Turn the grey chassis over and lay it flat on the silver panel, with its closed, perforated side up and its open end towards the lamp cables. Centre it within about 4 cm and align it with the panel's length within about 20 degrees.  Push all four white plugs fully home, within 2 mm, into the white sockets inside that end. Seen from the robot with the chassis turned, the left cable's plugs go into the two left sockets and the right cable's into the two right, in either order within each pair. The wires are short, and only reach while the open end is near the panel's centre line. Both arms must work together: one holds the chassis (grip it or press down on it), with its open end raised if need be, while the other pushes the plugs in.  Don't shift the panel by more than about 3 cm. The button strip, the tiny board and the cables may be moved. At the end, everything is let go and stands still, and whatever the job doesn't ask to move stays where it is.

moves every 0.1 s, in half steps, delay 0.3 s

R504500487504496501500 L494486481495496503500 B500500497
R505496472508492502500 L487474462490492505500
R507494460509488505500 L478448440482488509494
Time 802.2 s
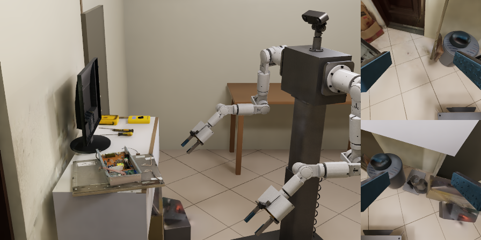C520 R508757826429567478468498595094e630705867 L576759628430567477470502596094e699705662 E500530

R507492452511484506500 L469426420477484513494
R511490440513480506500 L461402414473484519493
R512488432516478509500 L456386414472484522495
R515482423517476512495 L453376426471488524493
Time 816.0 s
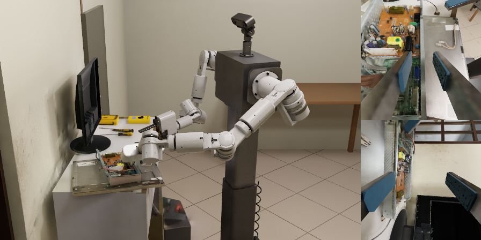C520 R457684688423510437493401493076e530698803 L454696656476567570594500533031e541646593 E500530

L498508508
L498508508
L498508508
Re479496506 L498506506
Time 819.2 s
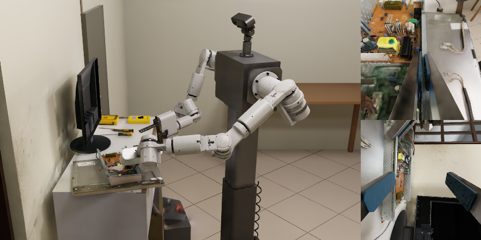C520 R457684688424510436492401493076e520696804 L452703662475567570594500533003e539649599 E500530

L500478500501496496497
L500472500501496496497
L500470500501496496497
L498478499
L500478500503498499497
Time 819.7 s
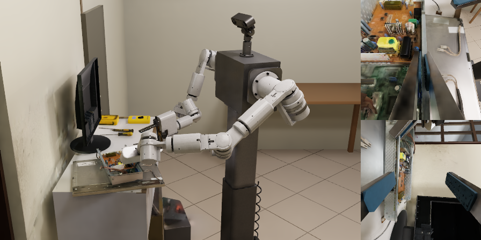C520 R457684688424510436492401493076e520696804 L453700663476568570593496535003e539648598 E500530

L501474503
L501470503501500496497
L501478503
L501478503
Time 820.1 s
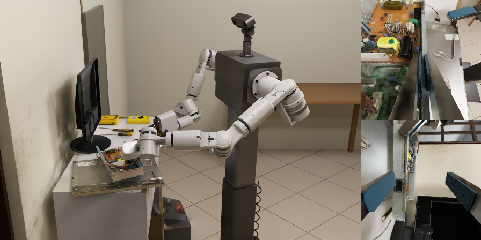C520 R457684688424510436492401493076e520696804 L453695663476567570593494537003e539646597 E500530

L503474503503502499497
L505470504503504499497
L503478503
L501482504501502498497
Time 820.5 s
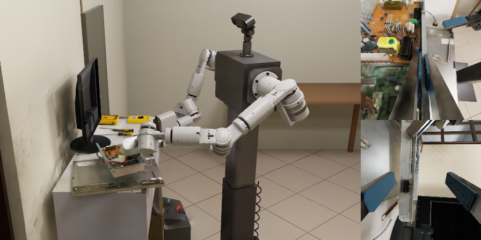C520 R457684688424510436492401493076e520696804 L454691663478568570592491537003e538643597 E500530

L503480505
L501484504
L499496502
hold
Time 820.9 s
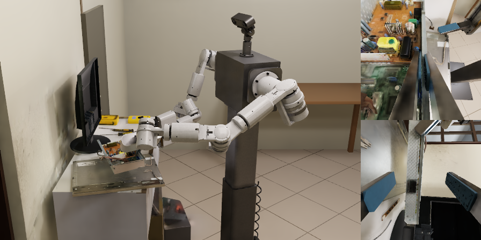C520 R457684688424510436492401493076e520696804 L455687663480568571593490536003e537641597 E500530

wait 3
R492506493498500499495
R483510486497500501495
R490504491
R489504490500498500495
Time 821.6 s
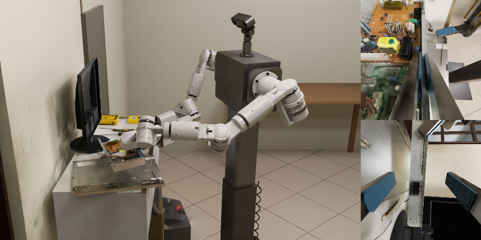C520 R457684688424510436492401493075e520696804 L455685664481567571593490535003e537640597 E500530

R482506486500498500495e482490492
R480506485
R482504484
R486502485
